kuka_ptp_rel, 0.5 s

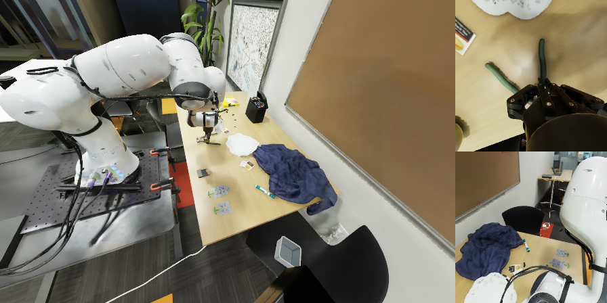R joints -16 69 36 -109 -79 147 -73, 471 246 19, -1 1 -100, -53 -85 -1, 15. Camera 250 -507 754, 33 61 -73, 92 -37 10

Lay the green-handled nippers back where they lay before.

PTP_REL {A1 -0.01, A2 0.05, A3 0.01, A4 0.08, A5 -0.01, A6 -0.03, A7 -0.05}
GRIP(0.0)
